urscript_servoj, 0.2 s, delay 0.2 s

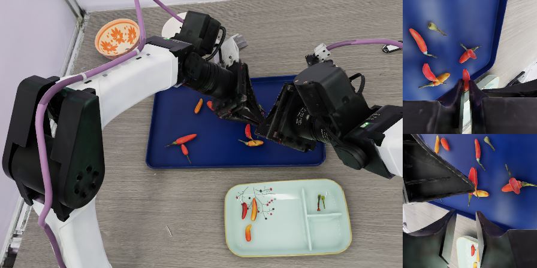R joints 41 102 59 3 -4 55, 323 34 82, 52 56 -64, 1 -76 -65, 27. L joints -20 118 83 -33 35 -29, 364 55 63, 9 -64 -76, 1 -76 64, 7. Camera 0 0 704, 44 22 -87, 10 -97 -20
servoj([0.7159, 1.7858, 1.0253, 0.0548, -0.0671, 0.9520]) # right
rq_move(176) # right
servoj([-0.3450, 2.0630, 1.4536, -0.5796, 0.6078, -0.5144]) # left
rq_move(235) # left

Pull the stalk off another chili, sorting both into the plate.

servoj([0.7400, 1.8722, 1.0438, 0.1182, -0.0312, 0.9812]) # right
rq_move(173) # right
servoj([-0.3450, 2.0630, 1.4536, -0.5796, 0.6070, -0.5144]) # left
rq_move(237) # left
